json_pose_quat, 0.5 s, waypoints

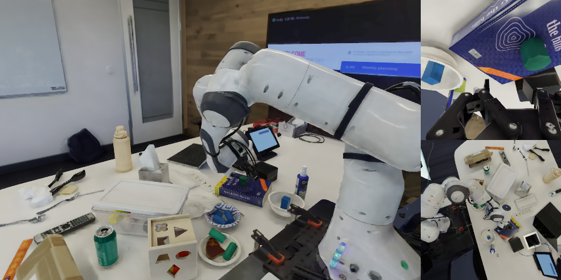R 513 -285 114, -18 -58 -79, 96 -29 -1, 56. Camera -98 565 661, 69 -64 -34, -67 -74 2
{"arm": {"position": [0.513, -0.285, 0.114], "rotation": [0.190, 0.760, 0.564, -0.262], "gripper": 0.056}}

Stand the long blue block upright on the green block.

{"arm": {"position": [0.362, -0.299, 0.119], "rotation": [0.020, 0.666, 0.746, -0.019]}}
